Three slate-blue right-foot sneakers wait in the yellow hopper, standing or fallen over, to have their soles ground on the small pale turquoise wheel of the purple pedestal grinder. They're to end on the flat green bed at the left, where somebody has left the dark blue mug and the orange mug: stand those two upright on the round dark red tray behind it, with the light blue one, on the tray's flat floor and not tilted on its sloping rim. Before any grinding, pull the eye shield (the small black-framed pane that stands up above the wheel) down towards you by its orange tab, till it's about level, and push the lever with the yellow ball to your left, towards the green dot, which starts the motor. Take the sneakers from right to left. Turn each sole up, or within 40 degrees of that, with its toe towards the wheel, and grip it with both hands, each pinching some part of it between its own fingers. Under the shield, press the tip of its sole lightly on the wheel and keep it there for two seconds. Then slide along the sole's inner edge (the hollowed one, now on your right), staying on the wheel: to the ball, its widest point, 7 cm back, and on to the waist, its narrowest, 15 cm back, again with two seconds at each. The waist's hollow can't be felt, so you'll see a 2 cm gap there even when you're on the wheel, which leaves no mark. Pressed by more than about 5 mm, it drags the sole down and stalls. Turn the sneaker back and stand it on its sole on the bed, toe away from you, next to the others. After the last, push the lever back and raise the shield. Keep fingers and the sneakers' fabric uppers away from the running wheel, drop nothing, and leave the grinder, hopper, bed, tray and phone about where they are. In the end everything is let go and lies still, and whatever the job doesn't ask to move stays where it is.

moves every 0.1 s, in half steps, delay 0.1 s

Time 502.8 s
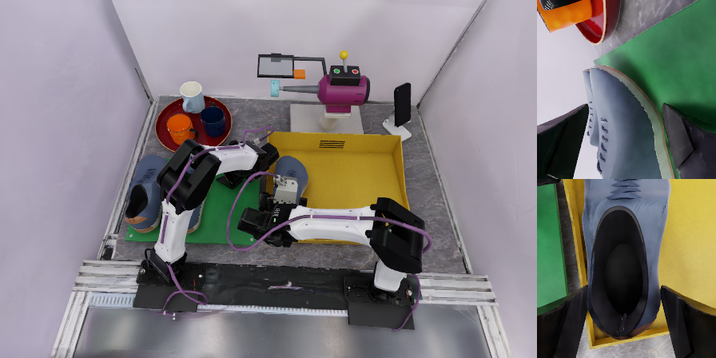C560 R516707346518558579598494482077 L454708387436556552540582460082

L496496500
L497496499
L497496499
L497496499
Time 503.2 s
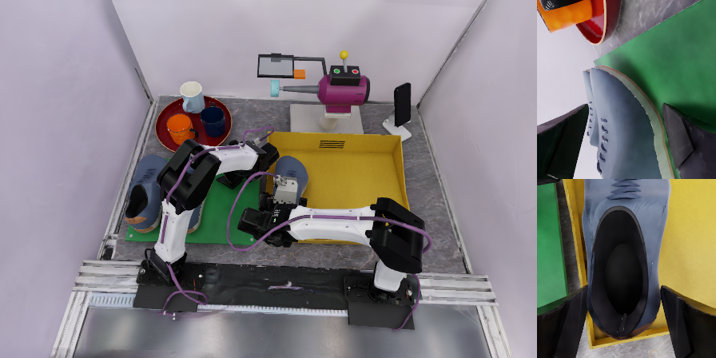C560 R516707346518558579598494482077 L454708387436556552540582460082

L498496501
L497496499
hold
hold
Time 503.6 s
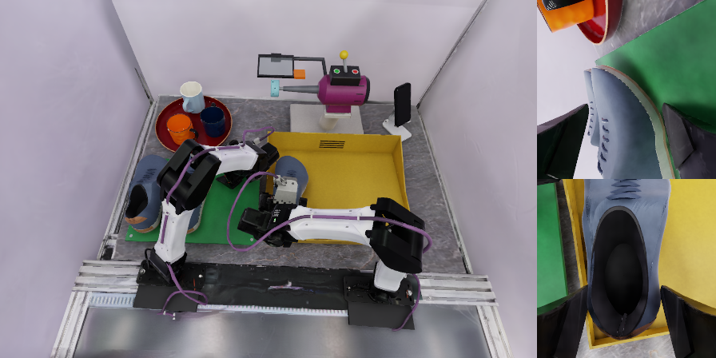C560 R516707346518558579598494482077 L454708387436556553540583461082

hold
hold
hold
hold
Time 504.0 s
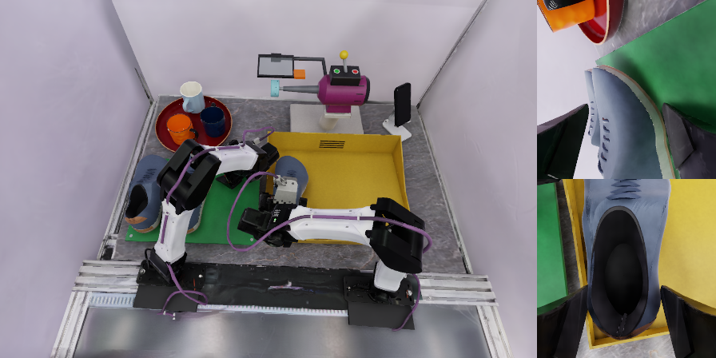C560 R516707346518558579598494482077 L454708387436555553540583461082

hold
hold
hold
hold
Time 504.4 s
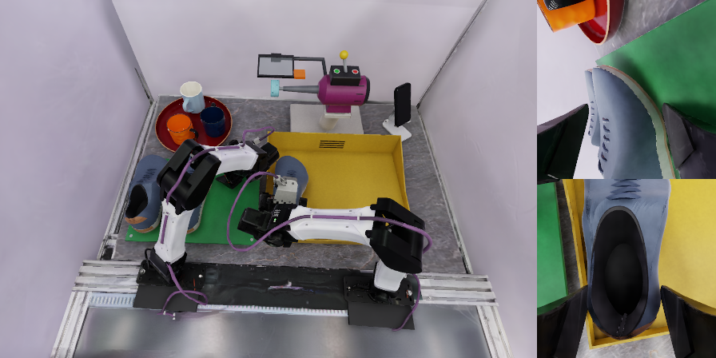C560 R516707346518558579598494482077 L454708387436555553540583461082

hold
hold
hold
hold
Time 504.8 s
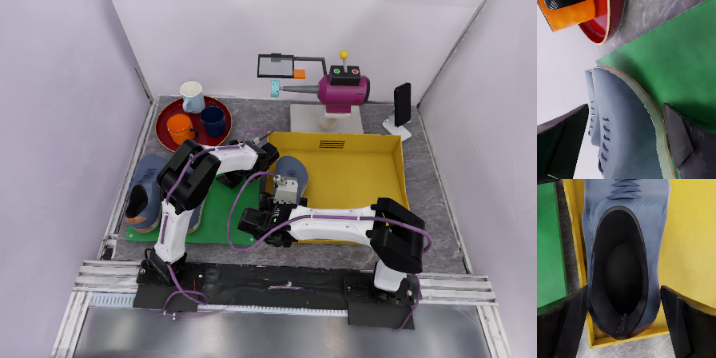C560 R516706346518558579598494482077 L454708387436555553540583461082

hold
hold
hold
hold
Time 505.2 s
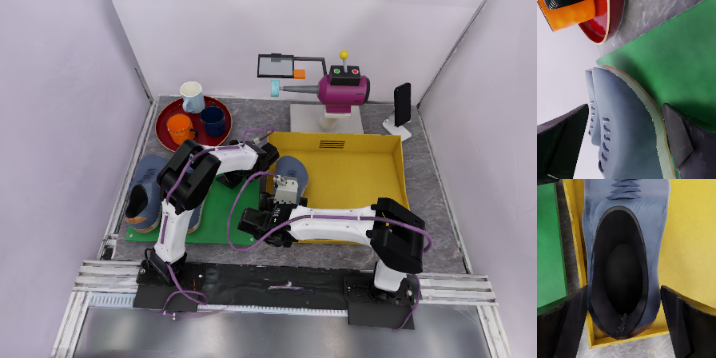C560 R516706346518558579598494482077 L454708387436555553540583461082

hold
hold
hold
hold
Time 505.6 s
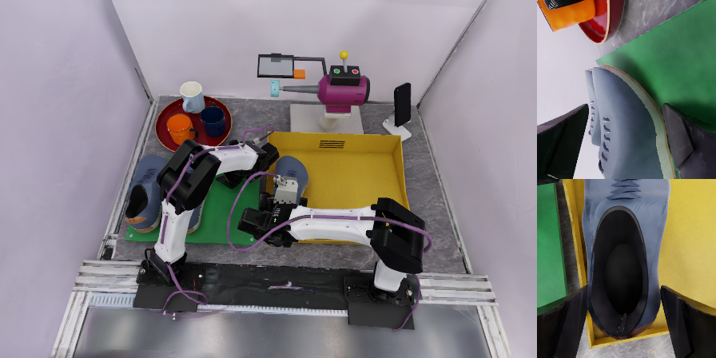C560 R516706346518558579598494482077 L454708387436555553539583461082

hold
hold
hold
hold
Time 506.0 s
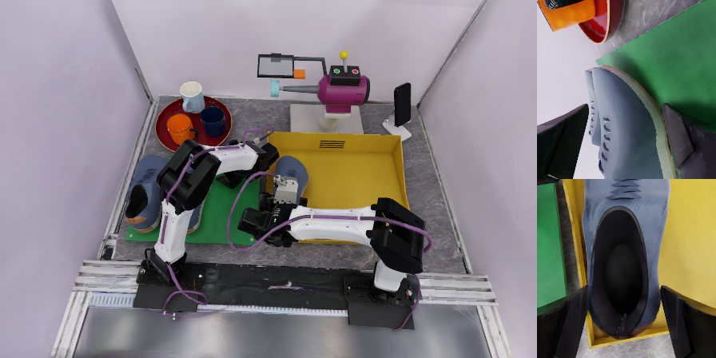C560 R516706346518558579598494482077 L454708387436555553539583461082

hold
hold
hold
hold
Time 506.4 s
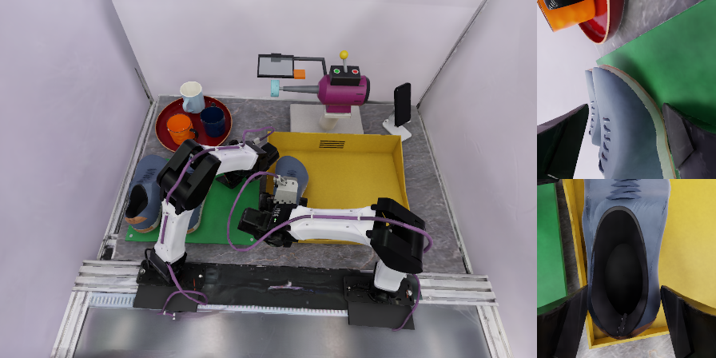C560 R516706346518558579598494482077 L454708387436555553539583461082

hold
hold
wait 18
R500488504489498502490 L502472503
R501478509479498503490 L505442504
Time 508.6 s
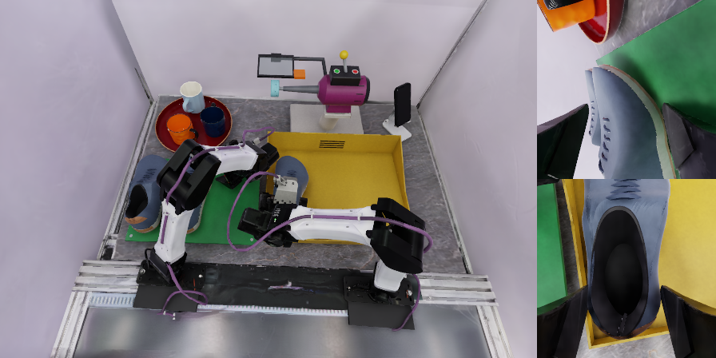C560 R516706346518558579598494482077 L454708387435555553539583461082

R501476509477498504490 L505436504
R501464513471496506490 L511410510
R501454513466494506490 L512400509
R497434518459492510490 L511388507
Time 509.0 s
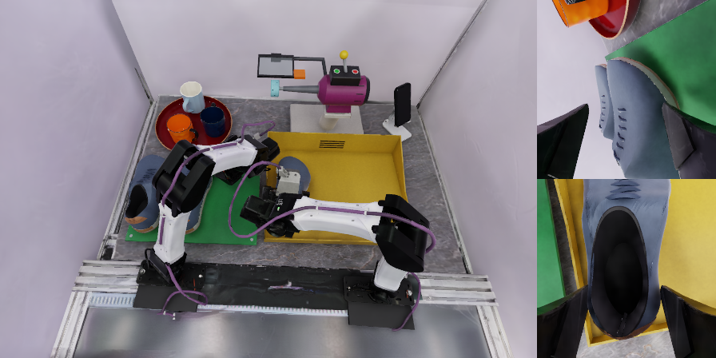C560 R518704348519567572598492481077 L454699387435555553539583460082

R498420520456490512490 L510384506
R501412518460486512490 L503416501
R502408515464482510490 L499450498
R503408512470478508490 L497480495
